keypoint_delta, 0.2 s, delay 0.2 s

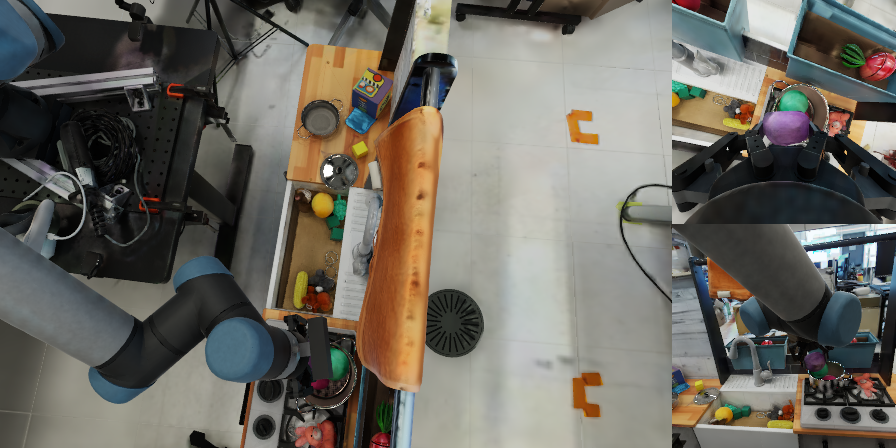R -51 766 -97, 25 96 -15, 13 -18 -97, 63. Camera 922, 0 98 21, 100 0 0

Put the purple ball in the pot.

R499532427502491475497510553
